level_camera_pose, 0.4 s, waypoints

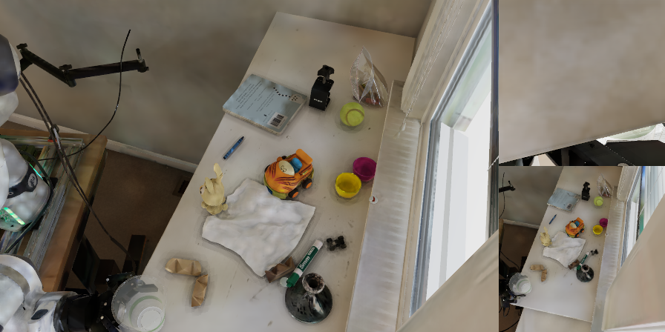R -178 769 238, 98 -21 -4, 4 1 100, 87. Camera 822, 0 80 60, 100 0 0
R456692310598479496504501600087

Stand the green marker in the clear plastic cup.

R442683310599488500500501600088
